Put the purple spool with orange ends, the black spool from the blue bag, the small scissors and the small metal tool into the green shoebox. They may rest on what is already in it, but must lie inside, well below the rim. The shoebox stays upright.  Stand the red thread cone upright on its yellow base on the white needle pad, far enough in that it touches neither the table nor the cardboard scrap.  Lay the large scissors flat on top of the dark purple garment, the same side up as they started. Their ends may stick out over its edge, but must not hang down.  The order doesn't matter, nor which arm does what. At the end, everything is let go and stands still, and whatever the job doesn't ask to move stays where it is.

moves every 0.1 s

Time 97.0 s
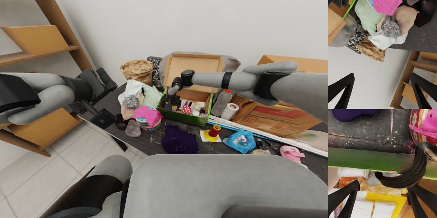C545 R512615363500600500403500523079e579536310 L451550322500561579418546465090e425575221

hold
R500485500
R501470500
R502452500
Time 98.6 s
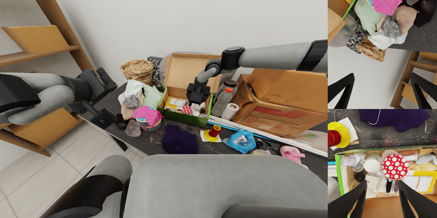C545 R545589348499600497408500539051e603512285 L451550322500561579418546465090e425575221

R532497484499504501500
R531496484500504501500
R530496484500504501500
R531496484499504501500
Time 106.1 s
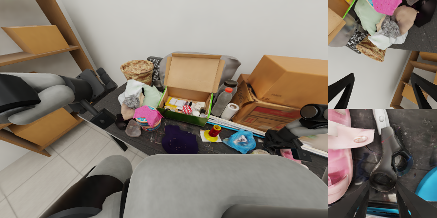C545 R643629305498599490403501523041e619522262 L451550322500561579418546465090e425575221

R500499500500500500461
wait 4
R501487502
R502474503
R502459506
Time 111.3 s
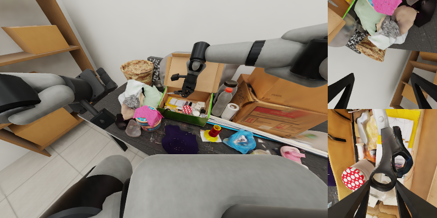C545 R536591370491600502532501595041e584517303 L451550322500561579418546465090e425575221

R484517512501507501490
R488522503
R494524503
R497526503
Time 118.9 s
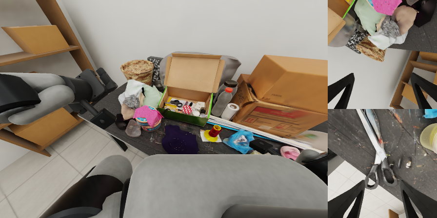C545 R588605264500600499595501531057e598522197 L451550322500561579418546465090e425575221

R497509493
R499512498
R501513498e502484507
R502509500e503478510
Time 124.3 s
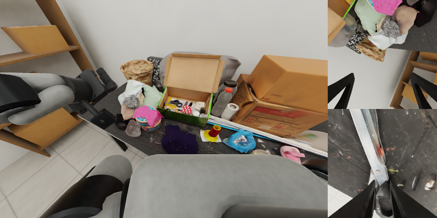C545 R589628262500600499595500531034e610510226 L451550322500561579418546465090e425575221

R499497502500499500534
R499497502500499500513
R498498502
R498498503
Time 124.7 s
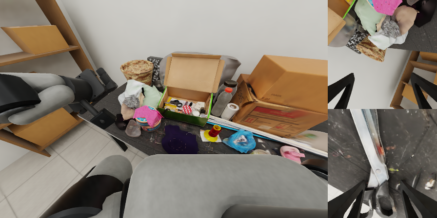C545 R589628262500600499595500531057e610510226 L451550322500561579418546465090e425575221

R499498503
R499498501
hold
hold
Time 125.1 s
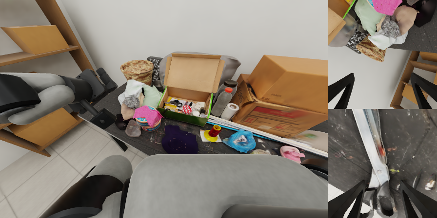C545 R588628262500600499595501532057e610510226 L451550322500561579418546465090e425575221

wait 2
R499499497500503500500
R498500495501506500500
R498500495501507500500
R497501494500507500500
R498501494500507500500e501495509
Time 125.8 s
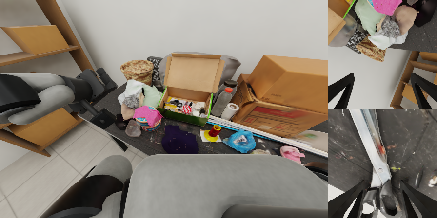C545 R587628261499600500597501524057e610510225 L451550322500561579418546465089e425575221

R499503494500504500500e502495511
R501504495
R500502496
R501501498
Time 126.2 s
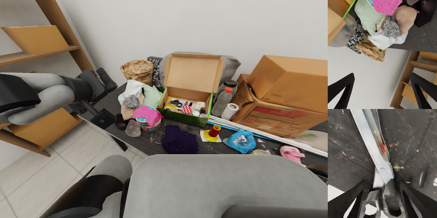C545 R587629261499600501597501523057e610509228 L451550322500561579418546465089e425575221

R501501498
R501500498
R502500498
R502500498
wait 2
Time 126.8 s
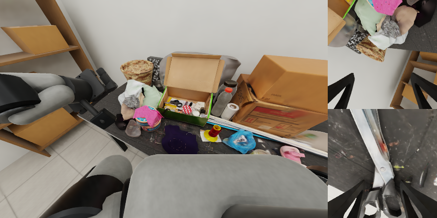C545 R587629260500600500597500522057e611509228 L451550322500561579418546465089e425575221

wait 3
R500501499
R500501500500500500460
R499500500500500500460
R499499501500500500460
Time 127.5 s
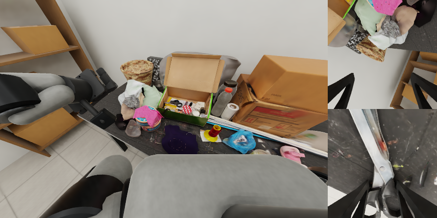C545 R588630260500600500598500522045e611509228 L451550322500561579418546465089e425575221

R499499500500500500460
R499499500500500500460
hold
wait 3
R500491501
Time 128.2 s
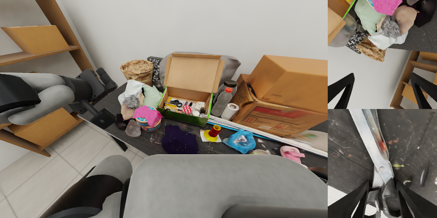C545 R587629259500600500598500521045e610509226 L451550322500561579418546465089e425575221

R501484500
R501475505
R503469510
R503468513
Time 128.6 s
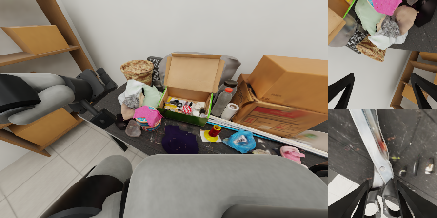C545 R587620260499600499598501521045e604506216 L451550322500561579418546465089e425575221

R503469510
R503481507
R502493504
R501498501
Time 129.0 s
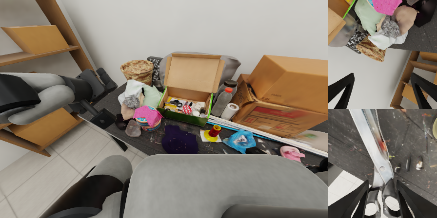C545 R588615262500600500598500521045e599505211 L451550322500561579418546465089e425575221

R501498501
R501498501
R501498502
R500498501
R500498500
R500498501
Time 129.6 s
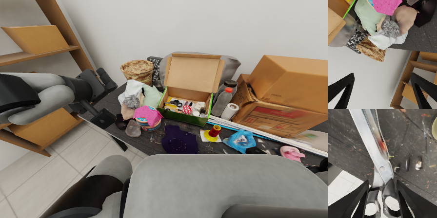C545 R588614262500600500598500521045e599505210 L451550322500561579418546465089e425575221

hold
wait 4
R501487506
R501474512
R498466528502497500490
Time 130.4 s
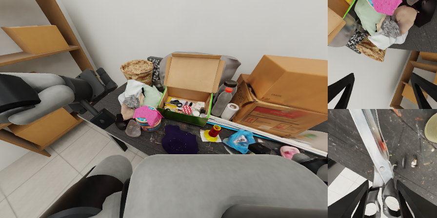C545 R588608265499600499598501521045e600508208 L451550322500561579418546465089e425575221

R495465537502493500490
R491476537501489500490
R486488533500488500490
R487494527498489500490
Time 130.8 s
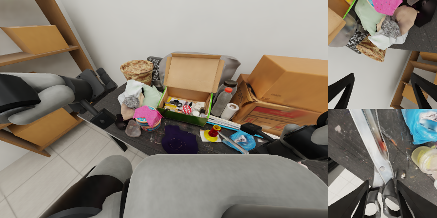C545 R584598280499600501594500535045e608507219 L451550322500561579418546465089e425575221

R484496526499489500490
R480498526499488500490
R478499523499488500490
R476499522499489499490
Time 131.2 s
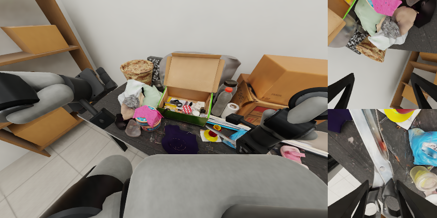C545 R576596289497600499587503549045e613507236 L451550322500561579418545464089e425575221

R473501522501489498490e488481545 Le502499498
R473499526502488497490e485473550 Le504497496
R472491531504486496490e483474549 L500497500
R468495523502488499490 L500498500
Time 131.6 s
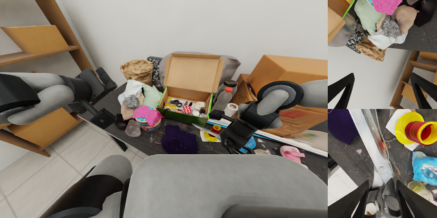C545 R567597296500600499580501560045e609502251 L451550322499561579419546464089e425575221

R470499516500489500490
R470501517501489500490
R468504515500489500490e473485537
R468504513500490500490e468483533
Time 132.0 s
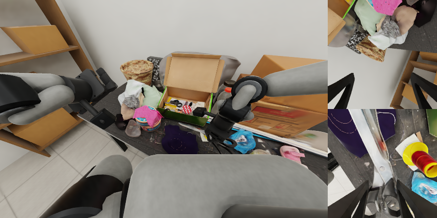C545 R552597303499600500567501574045e601498267 L451551322500561579418545464089e425575221

R469502513501490499490
R467504512500489500490
R467504511500489500490
R468509509500489501490e463490525
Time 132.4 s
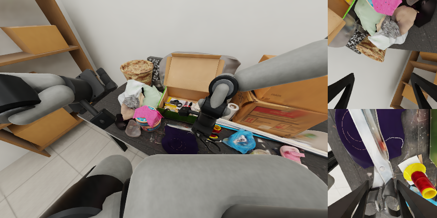C545 R540599307500600500555500583045e590496279 L451551322500561579418545465089e425575221

R467513509500488501490e458490523
R472511511501488499490
R479519509501493499490
R485525505500497501490e472504519
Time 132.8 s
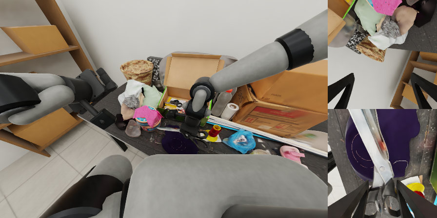C545 R529605311500600500544500590045e578495287 L451551322500561579418545465089e425575221

R490525502e472501514
R493518502500499499490
R492511505
R496511503
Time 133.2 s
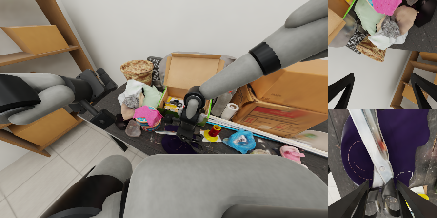C545 R527612311501600500543500590045e570497292 L451551322500561579418545465089e425575221

R499511501e486499503
R500511501e485497501
R500508502
R498506504
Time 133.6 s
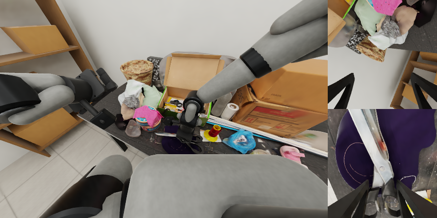C545 R527616311501600500543500590045e566497293 L451551322500561579418545465089e425575221

R499507502
R499508501
R500507502e492500502
R501504503e492498500
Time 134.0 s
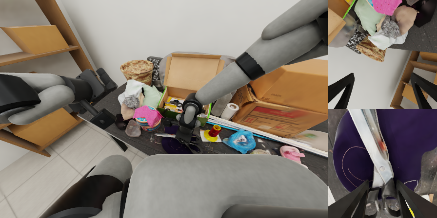C545 R527618311500600499543500590045e565498294 L451551322500561579418545465089e425575221

R500501502
R500499503
R500500502
R500500502
R500500502
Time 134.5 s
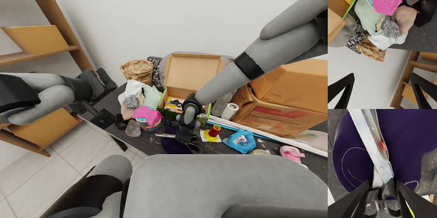C545 R527618311500600500543500590045e564498294 L451551322500561579418545465089e425575221

R500499502
hold
hold
hold
R500499500500500500514
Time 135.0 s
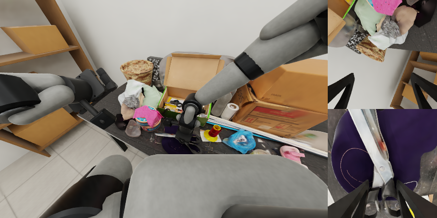C545 R526618311500600500543500590045e564498294 L451551322500561579418545465089e425575221

R500499500500500500511
R500499500500500500510
hold
hold
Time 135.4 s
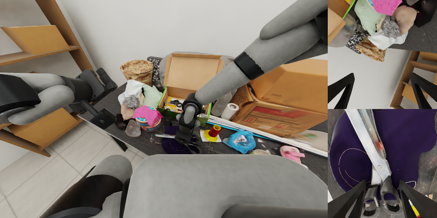C545 R527618312500600500543500590054e564498294 L451551322500561579418545465089e425575221

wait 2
R500487499
R500475499
R502459501500500500534
R501449502501500500534
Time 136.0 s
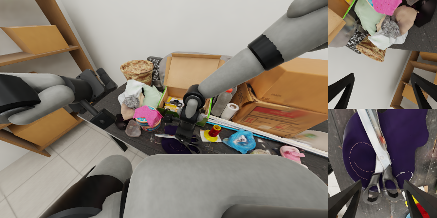C545 R527608311500600499543501590076e566492287 L451551322500561579418545465089e425575221

R502452503502500500520
R502458502
R502476501
R501490502
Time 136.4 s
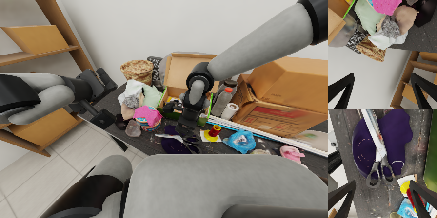C545 R526595312499600501544500590087e569485277 L451551322500561579418545465089e425575221

R502498499
R502499499
R502499499
R502499500
hold
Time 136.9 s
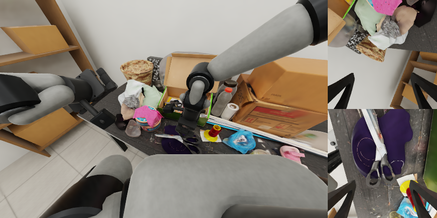C545 R527595312500600501543500590087e569485277 L451551322500561579418545465089e425575221

hold
hold
hold
hold
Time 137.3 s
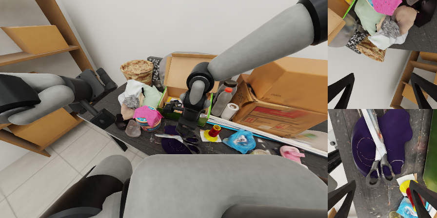C545 R527595312500600501543500590087e569485277 L451551322500561579418545465089e425575221

hold
hold
hold
hold
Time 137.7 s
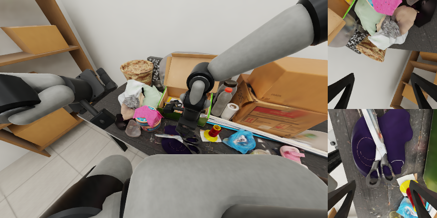C545 R527595312500600500543500590087e569485277 L451551322500561579418545465089e425575221

hold
hold
hold
hold
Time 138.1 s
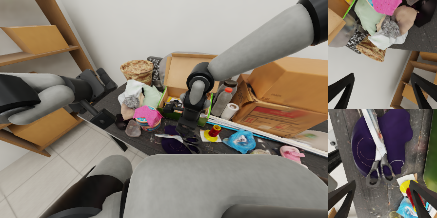C545 R527595312500600501543500590087e569485277 L451551322500561579418545465089e425575221

done
